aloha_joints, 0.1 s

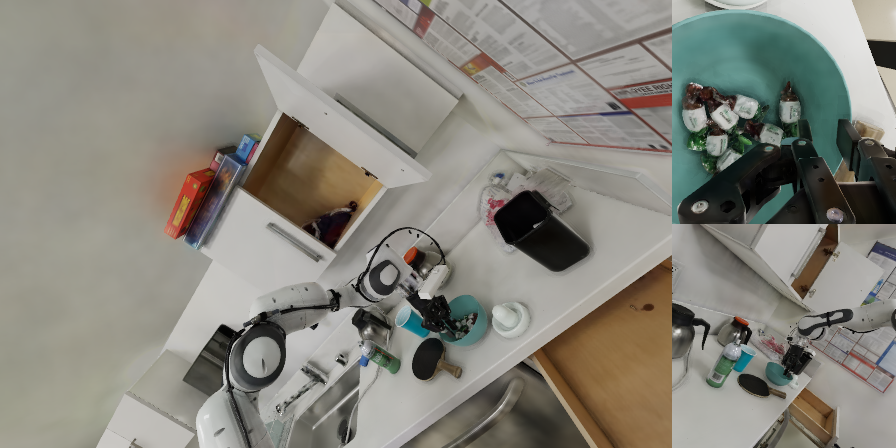R joints -2 30 0 -102 0 117 -91, 583 -26 83, -26 1 -96, -96 5 26, 25. Camera 106 -659 637, 66 74 -9, 38 -43 -82
[-0.038, 0.526, -0.009, -1.781, 0.007, 2.041, -1.585, 0.29]

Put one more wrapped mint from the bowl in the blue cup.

[-0.037, 0.566, -0.009, -1.782, 0.007, 2.103, -1.585, 0.29]
